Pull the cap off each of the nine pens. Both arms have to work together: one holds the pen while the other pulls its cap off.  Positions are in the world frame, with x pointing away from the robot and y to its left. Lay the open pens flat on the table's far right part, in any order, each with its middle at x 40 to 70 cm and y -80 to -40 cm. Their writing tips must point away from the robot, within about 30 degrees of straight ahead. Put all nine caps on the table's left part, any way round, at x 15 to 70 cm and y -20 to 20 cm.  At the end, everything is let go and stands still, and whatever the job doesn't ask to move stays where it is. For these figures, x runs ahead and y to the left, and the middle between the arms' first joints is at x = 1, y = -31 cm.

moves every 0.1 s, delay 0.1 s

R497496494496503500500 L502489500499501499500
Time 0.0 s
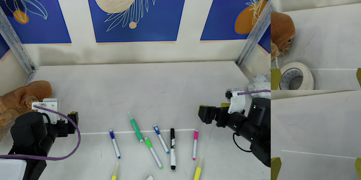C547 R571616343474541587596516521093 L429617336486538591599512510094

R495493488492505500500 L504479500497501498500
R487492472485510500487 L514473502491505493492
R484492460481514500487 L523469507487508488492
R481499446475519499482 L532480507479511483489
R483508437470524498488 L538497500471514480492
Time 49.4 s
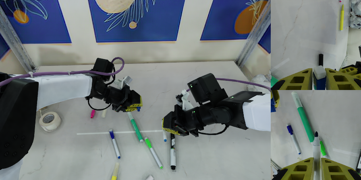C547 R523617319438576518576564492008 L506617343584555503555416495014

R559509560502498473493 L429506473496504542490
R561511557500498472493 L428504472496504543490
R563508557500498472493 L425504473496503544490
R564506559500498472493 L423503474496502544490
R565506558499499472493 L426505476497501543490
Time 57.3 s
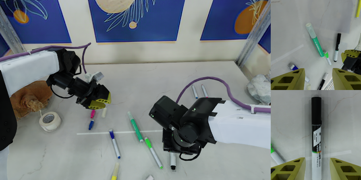C547 R533627307506597524599498486030 L475611341574567493567426495033

R495526503
R493521506502500502500
R493517507502500503500
R493512507502500503500
R493510507
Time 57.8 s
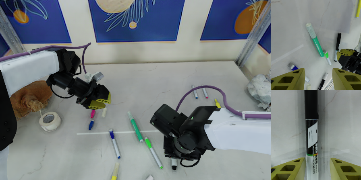C547 R535633305507597523599496487030 L475611341574567493567426495033

R493508507
R494508506
R494508506
R494508505
R495507505
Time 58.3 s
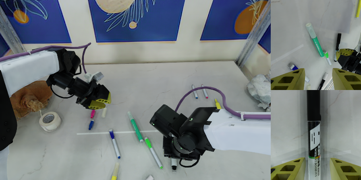C547 R534633306506597524599498487030 L475611341574567493567426496033

R496503504
R498501502
hold
hold
hold
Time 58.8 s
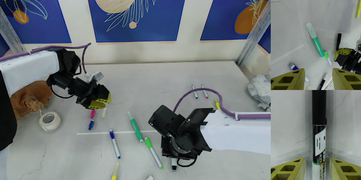C547 R533635307505597525599499487030 L475611341574567493567426496033

hold
R500500499499500500470
R500500499499500500470
R500499499499500500486
R500499499499500500486
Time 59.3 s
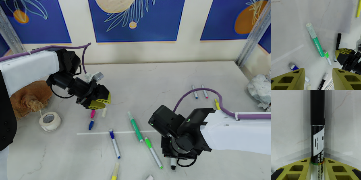C547 R533635307505597525599499487015 L475611341574567493567426496033

R500489499499500500486
R499480499
R494465504501499506490
R489450508502499513490
R481446515504498523490
R476448521506498531490
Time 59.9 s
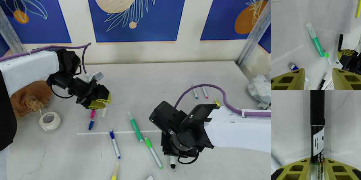C547 R531630307499597524599504487015 L475611341574567493567426496033

R471458524506497535490
R465467525507496538490
R464472523507495538490 L510497499499500496500
R463472522508494537490 L521495499499500492500
R464467522510494535490 L539491499498499485507
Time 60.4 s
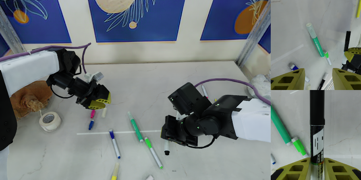C547 R526623314466591525591538484015 L475611341574567493567426497033

R465465523511495533490 L556488499499500478507
R470466520511496528490 L569488497498500475507
R475467518510497524490 L573486498499500473500
R481471514508498518490 L569488502501499477500
R486476510507498513490 L563489504503499480500
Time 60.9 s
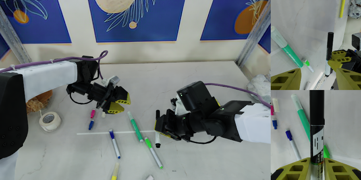C547 R518619319442577527577563489015 L496612338585552490552415503043

R489479508506499510490 L554490506505499485500
R492482506505499508490 L547494505506500489500
R493483506504499507490 L538497504505500492500
R494483506504499506490 L533502502504500494500
R495485506504500505490 L525507501503500495500
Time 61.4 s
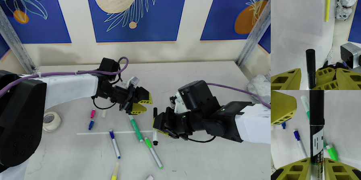C547 R516617320437572528573567491015 L515611339590542491542409502043

R496487505504500504490 L519508501502500497500
R497488504503500503490 L512506502503499497500
R498491502502500502490 L507503502504499498500
R499494501 L505502502504500498500
R500497501 L504501501504500498500
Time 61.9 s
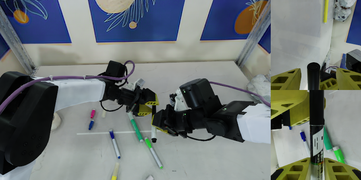C547 R515614321434569530571571493015 L519613339591540491540408504043

L504501500504501498500
L504502500504501498500
L504501500504501499500
L503502499503501499500
hold
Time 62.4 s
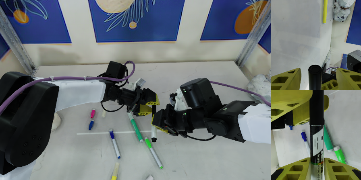C547 R515614321434569530570571493015 L520613339592539492539408501043

hold
hold
hold
hold
L499500501500500500460
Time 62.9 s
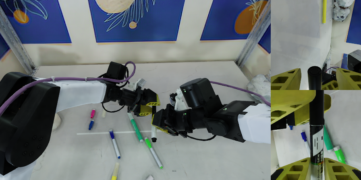C547 R515614321434569530570571493015 L521614339592539492539408500043

R500499500 L499500501500500500460
R499500499 L499500501501499500480
L499498501500500500487
R496502493498497500490 L497498506502498501487
R493504487496495501490 L495498512504496502487
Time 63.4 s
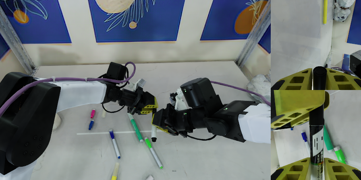C547 R515614321434569530570571492015 L521614339592539493539408500014

R491505481494492502490 L493499517505495503490
R489507476492490503490 L491499522507493504490
R489507476492490503490 L493499521507494504490
R489507477492491502490 L494498520506494503490
R490507477493491502490 L494498520506494503490
R490507477493491502490 L494498520506494503490
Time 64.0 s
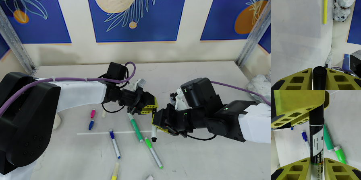C547 R515614321433568530570571492015 L521614339592539493539408499014

R490507477493491502490 L493498520506494503490
R490507477493491502490 L494498520506494503490
R490507478493491502490 L494498519506494503490
R490507479493491502490 L494498518506494503490
R491506481494492502490 L495498516505495502490
R502506498 L501496500
R510507511501505497490 L508497488498505498490
R511508513502506496490 L508497487497505497490
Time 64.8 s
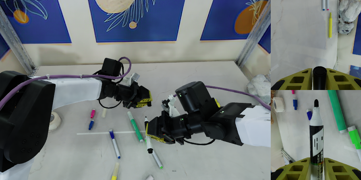C547 R509613311426566514567575496015 L516615348589545506545411496014

R510508512502506496490 L508497487497505497490
R508508509502505496490 L507497487497505497490
R505507507501504497490 L505498490497504498490
R503505505501503498490 L502499493497502499490
R501502504 L499500496
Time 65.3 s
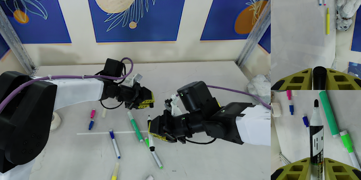C547 R511615314429568517569573494015 L518614346590543502543410495014

R500499503 L499501498
R499497502 L498502498
R499497502 L498502499
R499497502 L498502499
R498497502
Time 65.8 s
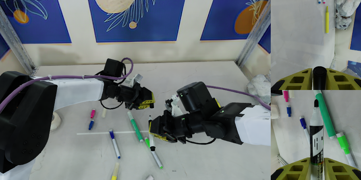C547 R512616314430569519570572494015 L518614345591542501542409496014

R498497501
R498498501
R499498500
hold
hold
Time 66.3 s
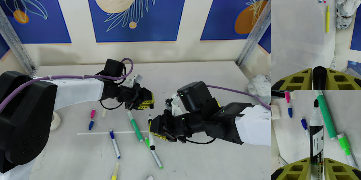C547 R512615315430569519569572494015 L518614345590543501543410497014

hold
R516500501500500495490 L483501500501500505490
R532500502500500491490 L467501500501500511490
R554503511501499483490 L448503492501501521490
R568502517501498477490 L431500490504500529490
R574498525503497473490 L425499481505501536490
R575499529503495471490 L426496473506503539490
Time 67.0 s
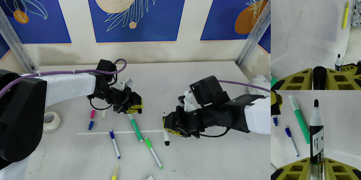C547 R528618322441577522578562490015 L504620342581559498559419501014

R576507527500494468490 L428498468506505541490
R577516524496494466490 L426503466504505543490
R579518522495494466490 L423510462502504544490
R579515522495494466490 L418515461500502545490
R575516521495494468490 L420518463500502544490
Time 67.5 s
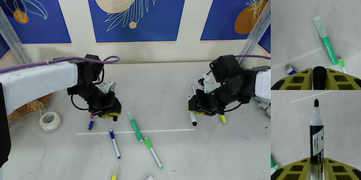C547 R556619339469591528594534493015 L481620332546589500588454494014

R569518520495494469490 L424518468501502542490
R551527511495495475490 L440523476501502535490
R536533504495495480490 L453528483502501528490
R520530499496496487490 L469525491502501519490
R512526499498497491490 L479521500504501513490
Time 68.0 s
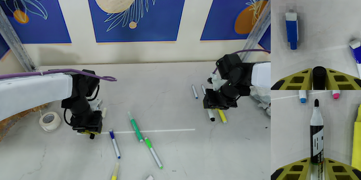C547 R575628348495596526600507495015 L461631321509599495599491494014

R508520496498498493490 L487513506505501509490
R506515496498498495490 L490512505504501507490
R505510496497498496490 L491510501502501506490
R504508495497498496490 L492509498501501506490
R504507494496498496490 L492508497500501505490
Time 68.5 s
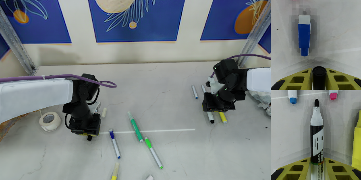C547 R577633349498596527600503496015 L459634322504600499600496494014

R504507494496498496490 L492508497500501505490
R504507493496498497490 L492507497500501505490
R504506493496498497490 L492507497499501505490
R503505494497499497490 L494506497499501505490
R502504494497499498490 L496504498500501503490
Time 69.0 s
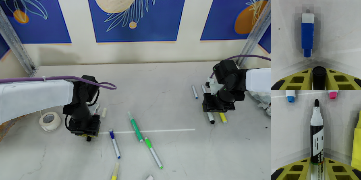C547 R577634349500596526600501497015 L458635322502600499600498494014

R501503494497500499490 L498502498
R501502495
R500501495
R500501496
R500500497
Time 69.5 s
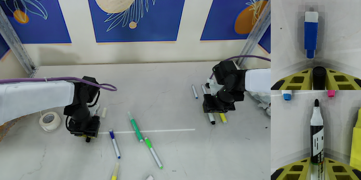C547 R578634349501597526600500497015 L457636322500600499600500493014

hold
hold
hold
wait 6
R499499501501500500514 L500500498499500500515
R499499501501500500511 L500500498499500500515
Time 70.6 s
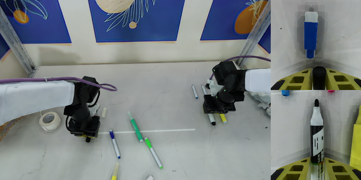C547 R578635348501597524600500497015 L457636322500600499600500493015

R499499501500500500510 L500500499500500500512
L503500499
L503500498
L503500498
R500487501 L503489498
R500476501501499500500 L503477498
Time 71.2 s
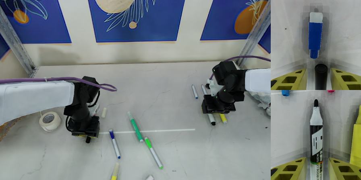C547 R578635347501597524600500497026 L456636322498600500600502493027

R490459495501497500500 L506460504498500492500
R480445490503494500500 L510443509498500486500
R461448476504491500500 L516438521499499475500
R444457465505488501500 L517444523498499468500
R436474456503487501500 L517456520496499464505
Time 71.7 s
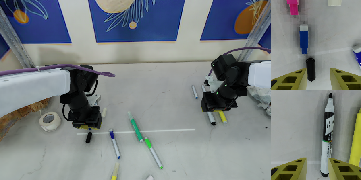C547 R574626344500598522600499502026 L460627325508600499599492491027

R438491447500488500500 L521465519494501461505
R442497448499490499500 L525474518493502461505
R443496450501492499500 L526478517492502462500
R443492453503492500500 L523477515494502465500
R443491454503493501500 L521474515496501468500
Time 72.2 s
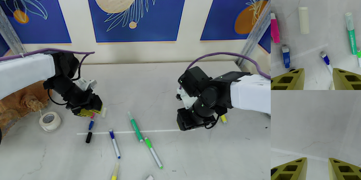C547 R543622322495598521596499527026 L465618336550586496586450495034

R447491457503494501500 L517474512497501473500
R450493460503494501500 L514475510497500478500
R460498466502496501500 L509479506498500484500
R466503473502497501500 L505482503498499489500
R480510487502499501500 L502484502498499492500
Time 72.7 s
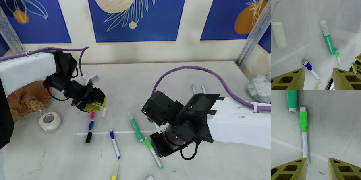C547 R521622304490597521591500542026 L470615340569572493572431494034

R489518496 L500486503498499494500
R496515502 L499487503498499494500
R498510504503502501500 L499488503499498495500
R497504505503501501500 L499490502499498496500
R496502505503501502500 L500494500499499497500
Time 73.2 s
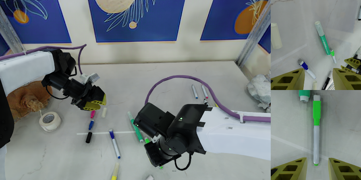C547 R518626300492598520590499544026 L470613340572569493569428495034

R497502505503501501500 L501495500
R497503504503501501500 L501497501
R498503503
R499503501
hold
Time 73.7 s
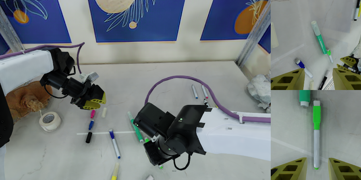C547 R518626301491597522590499543026 L471611340574567493567426496034

hold
hold
hold
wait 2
R499510501
R498521502
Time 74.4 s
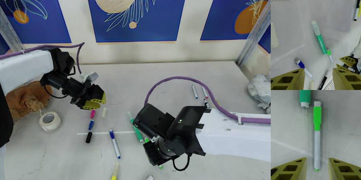C547 R517626301491597523590499543026 L471611340574567493567426496034

R498525501
R499522501
R497512502
R496505504502500503500
R496502504501500503500
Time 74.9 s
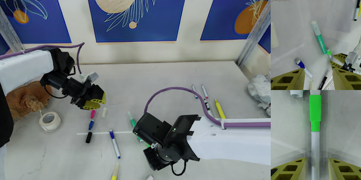C547 R518635301492597521590498543026 L471611340574567493567426496034

R497501502
R498500502
hold
hold
hold
R499500501500500500474
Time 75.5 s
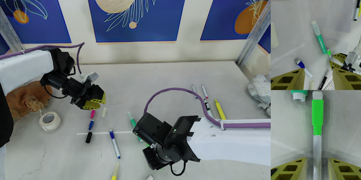C547 R517635301491597523590499543026 L471611340574567493567426496034

R499500500500500500474
R500499500500500500491
R500499500500500500493
R500488500500500500493
R500477500500500500493
R500462506498505507493
R497448514498509516493
